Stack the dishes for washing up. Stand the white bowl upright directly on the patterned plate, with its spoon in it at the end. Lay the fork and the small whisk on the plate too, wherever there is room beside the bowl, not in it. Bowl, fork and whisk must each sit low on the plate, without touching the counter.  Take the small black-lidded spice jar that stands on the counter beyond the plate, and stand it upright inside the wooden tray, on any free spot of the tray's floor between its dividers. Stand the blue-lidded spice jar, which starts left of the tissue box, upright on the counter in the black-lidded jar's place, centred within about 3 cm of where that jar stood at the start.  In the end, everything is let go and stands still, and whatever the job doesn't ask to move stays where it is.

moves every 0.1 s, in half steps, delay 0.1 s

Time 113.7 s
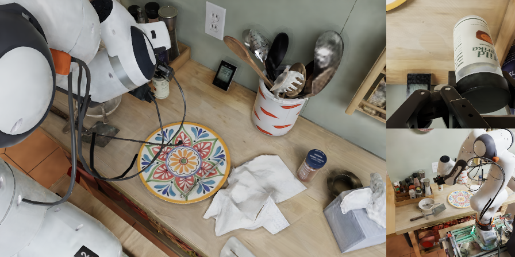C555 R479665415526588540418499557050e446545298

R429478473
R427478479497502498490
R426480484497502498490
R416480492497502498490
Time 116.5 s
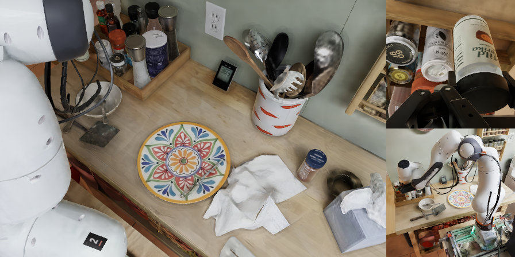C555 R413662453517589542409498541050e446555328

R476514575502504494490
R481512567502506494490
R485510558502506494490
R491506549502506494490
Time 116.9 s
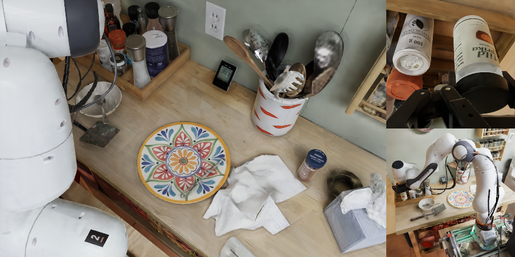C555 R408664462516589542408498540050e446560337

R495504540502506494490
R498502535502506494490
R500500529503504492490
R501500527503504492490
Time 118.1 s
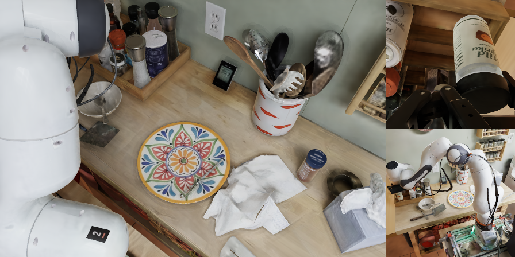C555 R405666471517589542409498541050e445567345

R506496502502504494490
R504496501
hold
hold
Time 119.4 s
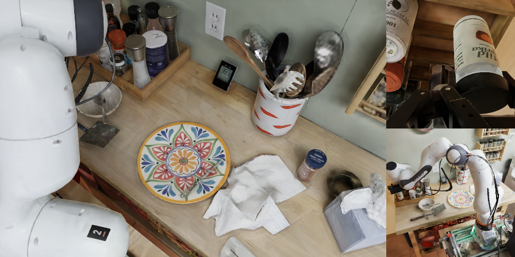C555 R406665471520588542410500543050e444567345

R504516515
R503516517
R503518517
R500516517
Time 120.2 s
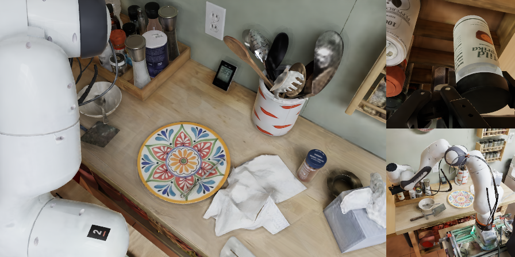C555 R409670473521588542410501543050e445570348

R493518510
R493520510
R492520509
R492520509
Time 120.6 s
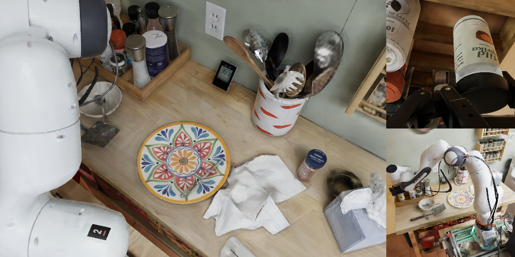C555 R409672473522588541410502544050e444571349

R490520510
R490520510
R490522510
R492520509502496504490
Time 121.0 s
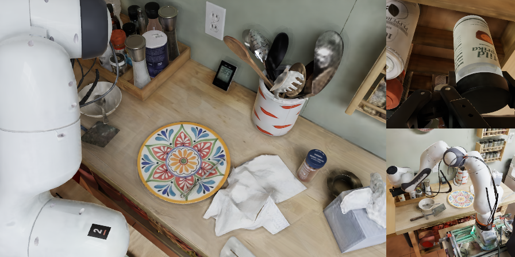C555 R409675473522588541410502544050e444572350

R492520509502496504490
R492520509504498505490
R490520510504498505490
R490520510504498505490
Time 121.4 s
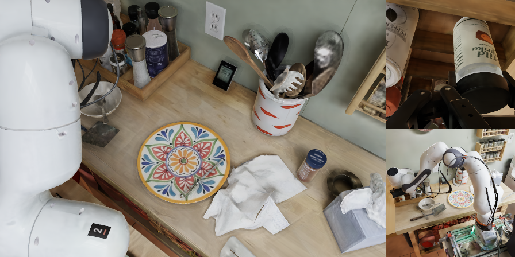C555 R409677473522588541410502543050e444573351

R490520508
R490520508
R492522509
R492520509
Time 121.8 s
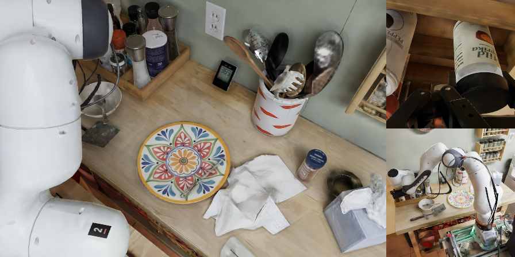C555 R409680473522588541410502543050e444574351

R492514509
R492508509
R490504508
R490502508
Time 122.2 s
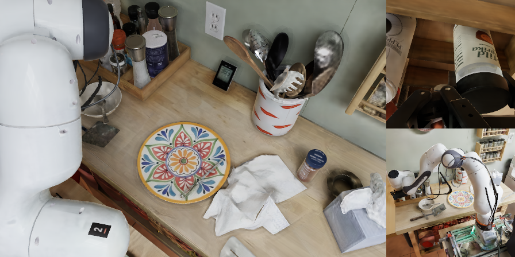C555 R409682474522588541410502543050e444575352

R493502507
R495504504
hold
hold
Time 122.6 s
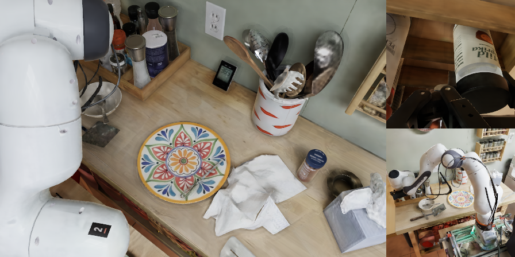C555 R408682475520588543410500543050e444575352

hold
hold
R500502500500500500521
R500502500500500500521
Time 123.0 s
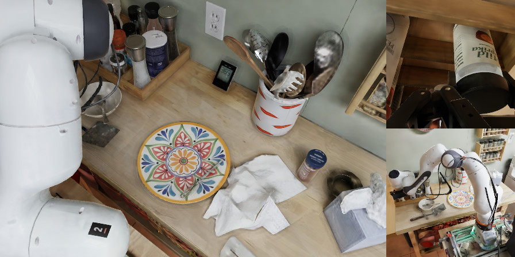C555 R408682475520588543409500542050e444575352

R500502500498500499521
R501502498498500499514
R501502498498500499505
hold
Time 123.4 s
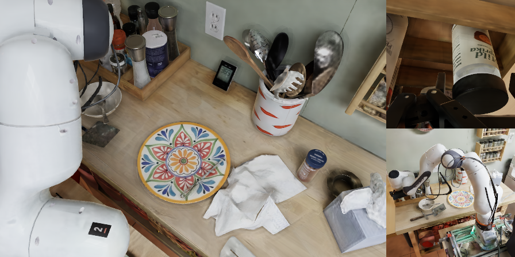C555 R407682475520588543409500542071e444575352

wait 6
R495468482
R488438468
R484426441489502495464
R485424412478506493464
R489444413478504493466
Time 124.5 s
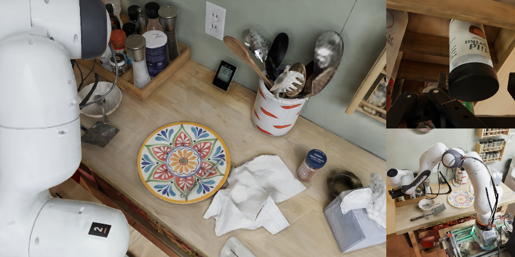C555 R406677473521588542410501544063e443573351

R493466401471506490476
R499486391461508486485
R501496409466506489494
R500498408463508490500
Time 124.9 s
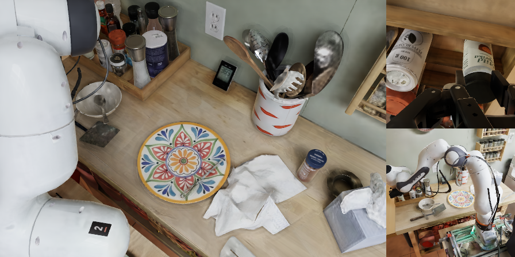C555 R404672460530592526413515548034e440568346

R500498403460510487500
R500496425467506492500
R498504424467506492500
R503514417462508491500
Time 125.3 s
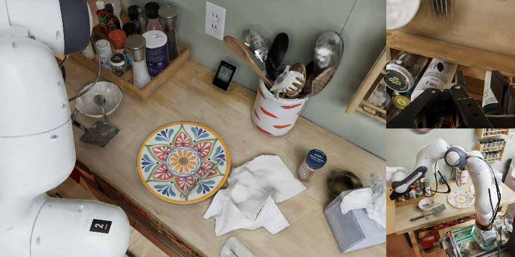C555 R405672450537592511417527549034e438568346

R502516429467508495500
R503526432467508495500
R505530436467506495500
R507532437467506495500
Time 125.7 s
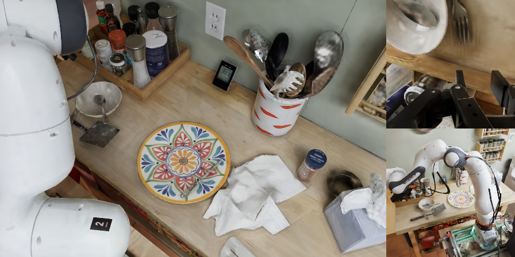C555 R407674439543590496422539548034e437569347

R504528447472506498500
R502524458477506499500
R504520466481504499500
R503516471483504500500
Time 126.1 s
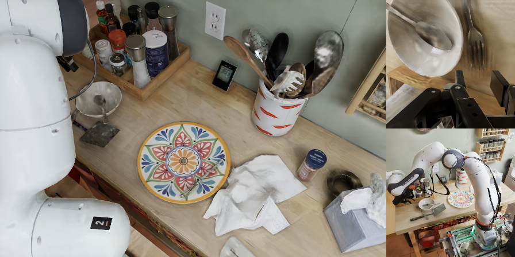C555 R408679431546587484425548546034e436572349

R501514474484502502500
R500510476486502503500
R500510478486502503500
R500508478487502501500
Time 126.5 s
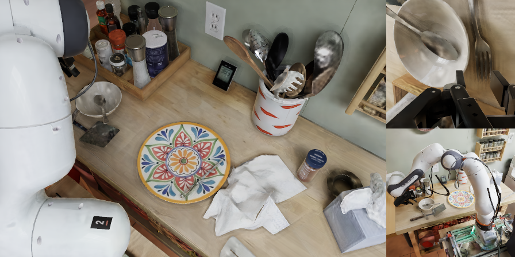C555 R410681428547585479427552544034e435573350

R500510478487502501500
R497508483491502503500
R495504487492502504500
R494500491492502504500
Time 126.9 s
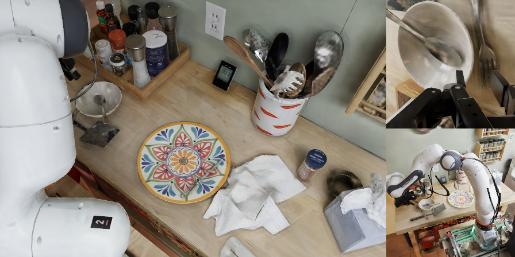C555 R410682426548584475428554543034e435574351

R496498492494502505500
R495498494494500505500
R495500494495500504500
R496500495
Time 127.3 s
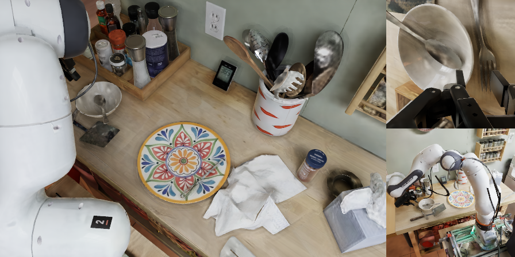C555 R410682425547584474428554543034e435574351

R498500496
hold
hold
hold
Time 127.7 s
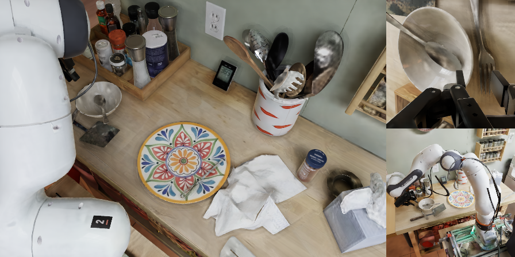C555 R410682425547584473427554542034e435574351

hold
R514524493
R529550486
R527548485
R527556485
R527554485
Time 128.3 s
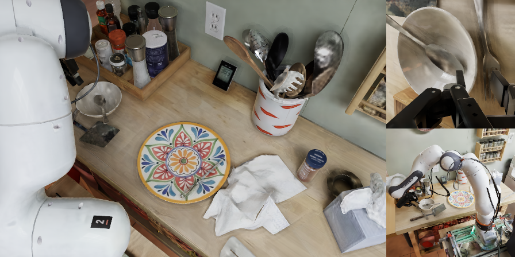C555 R412687423547583471428556542034e435575352

R525546488505498503500
R524538490506498502500
R519528494506498502500
R515522496506498502500
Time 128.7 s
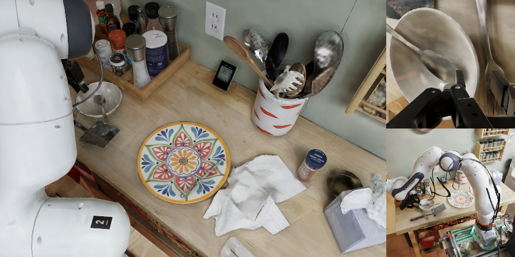C555 R415693421547583470428556541034e436576353

R511514498508498503500
R509512501509498501500
R509508501507498500500
R509506501507498500500
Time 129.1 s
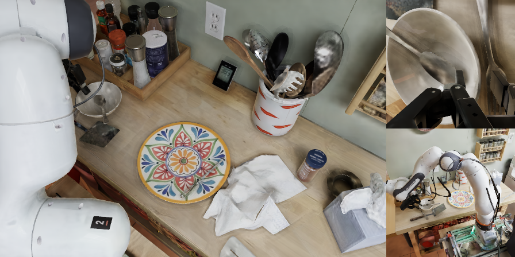C555 R416694421546583470427555541034e437576353

R509506501507498500466
R509506501507498500466
R509504501507498500469
R507500497506500499478
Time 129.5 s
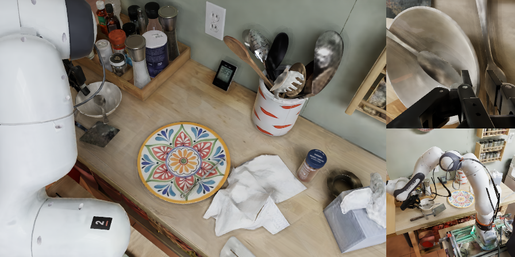C555 R416695421546584471427554541013e437576352

R502496497506500499488
R499494497503500499494
R499494497503500499494
R499494497501500498494
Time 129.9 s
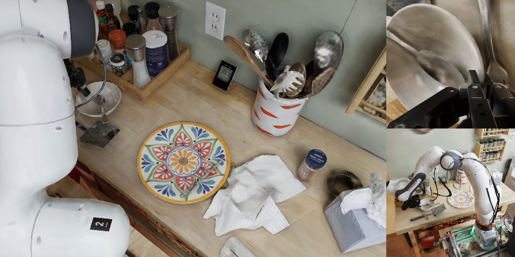C555 R417695421546584473427554542006e438575352

R500494500
R500496500
R502496501
R502496501
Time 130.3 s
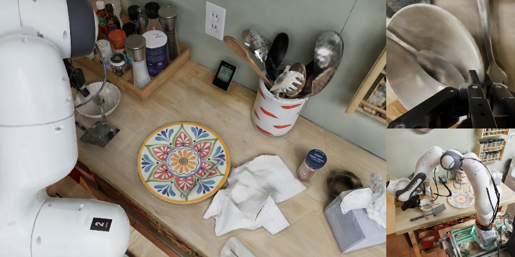C555 R416695421546585473427553542006e438574351

R504470501
R506444499
R511422495
R515408486
R511430481494500501494
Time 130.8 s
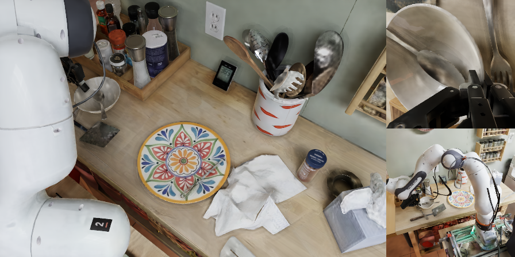C555 R417689422547585475428553544006e438572349

R506456480491500503494
R502482479489500505494
R498496482489500505494
R497502483489500505494
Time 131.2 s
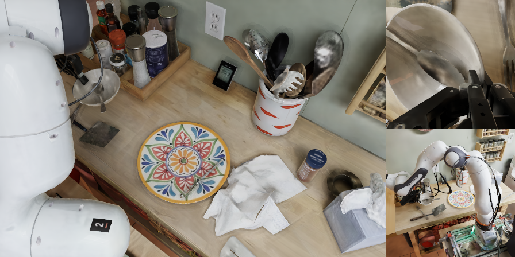C555 R419682422548584476429554545006e438568346

R496500485489500505494
R495498489492498504494
R498498496495498504494
hold
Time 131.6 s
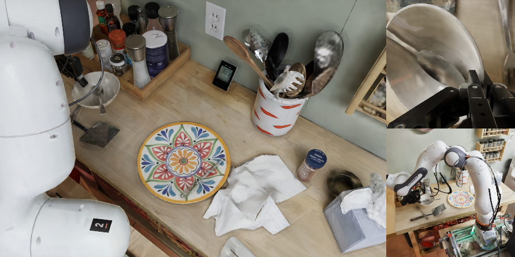C555 R418683420547584473427554542006e439568346

hold
R501496503
R499496502
R499496502
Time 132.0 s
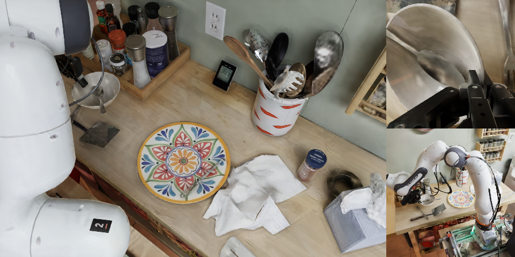C555 R419683420546584473427554542006e439568346

hold
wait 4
R525500488
R551498474
R554498474
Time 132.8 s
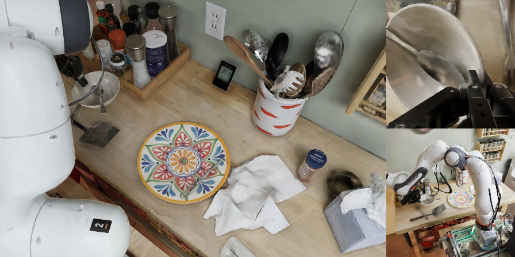C555 R419682420546584473427554542006e439568345

R571496463
R577498458
R577500454
R582500447
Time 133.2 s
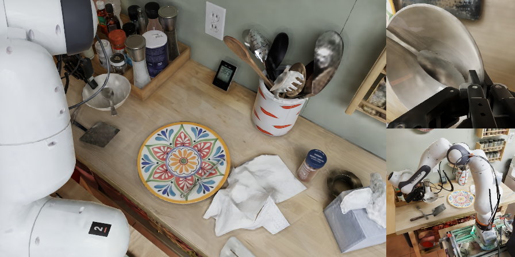C555 R429681416547583471428555542006e442564342

R584500444
R580500443
R579500440
R579500437505498503494
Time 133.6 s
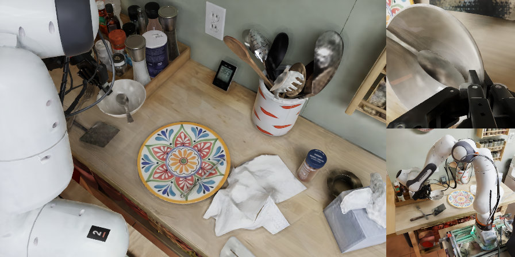C555 R441680409547583471428556542006e445559335

R573502438505498503494
R574502437505498503494
R574502434506496502494
R570504436506496502494
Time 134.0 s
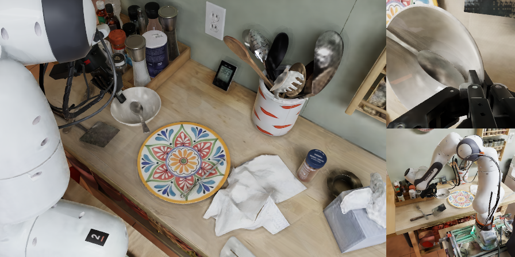C555 R454680400547583470428556542006e446554326

R569504433506496502494
R570502432506496502494
R568502435506496502494
R571502435506494502494
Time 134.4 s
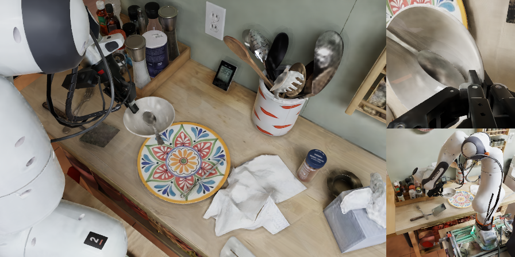C555 R462681392546583469428556542006e447550319

R574502434509494501494
R572502437507494500494
R574504437507492500494
R576506438508492498494
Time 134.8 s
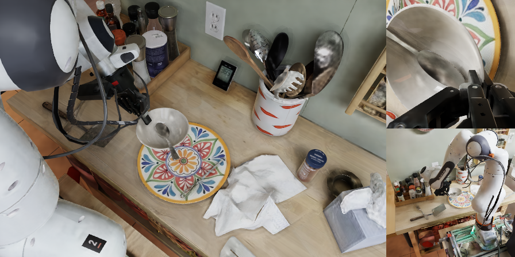C555 R472681382545584468428555543006e447548311

R573508443508492498494
R565520450507492497494
R554528459507490497494
R545534470507490497494
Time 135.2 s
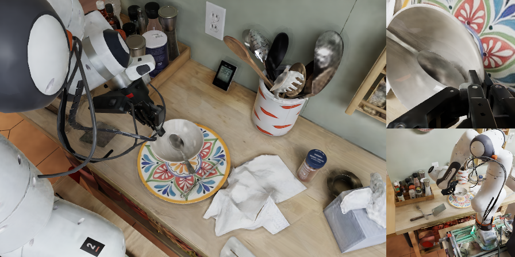C555 R482682373545584469428554544006e447546306

R533532479506492499494
R524532490506492499494
R516532498506494499494
R511534502507494497494
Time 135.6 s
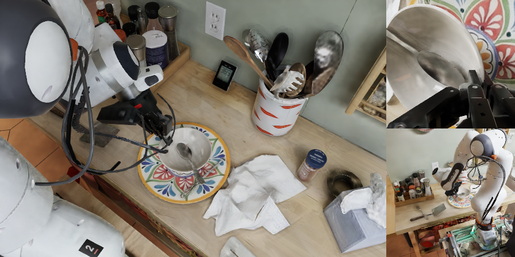C555 R487686369545584469428554542006e447546305

R508534506506494499494
R505536506507496497494
R504536508507498497494
R504532508508498498494
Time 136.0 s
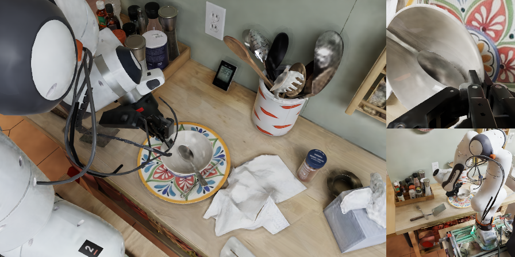C555 R487688368546584470427555541006e448546307

R504530508508498498494
R504528508508498498494
R504524508507498497494
R502522508506498499494
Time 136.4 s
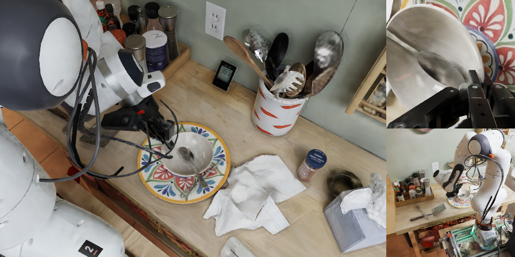C555 R488690368546584470427554541006e449547308

R502518508506498499494
R502516508506498499494
R502516511508498498515
R502516511508498498515
